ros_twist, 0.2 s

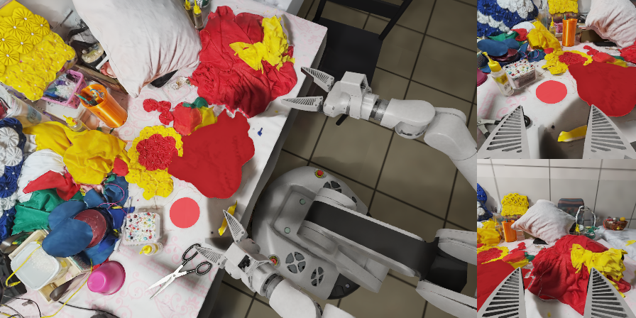R 426 -237 167, 95 -1 -32, -1 -100 0, 119. L 417 260 67, 82 -11 -57, -13 -99 0, 119. Base. Camera 340 236 866, 15 -25 -96, -86 -52 0

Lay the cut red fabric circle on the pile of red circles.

right_twist: {linear: {x: 0.000, y: 0.000, z: 0.000}, angular: {x: 0.00, y: 0.00, z: 0.00}}
right_gripper: {position: 0.119}
left_twist: {linear: {x: 0.000, y: 0.000, z: 0.000}, angular: {x: 0.00, y: 0.00, z: 0.00}}
left_gripper: {position: 0.119}
cmd_vel: {linear: {x: 0.048, y: -0.011}, angular: {z: -0.03}}
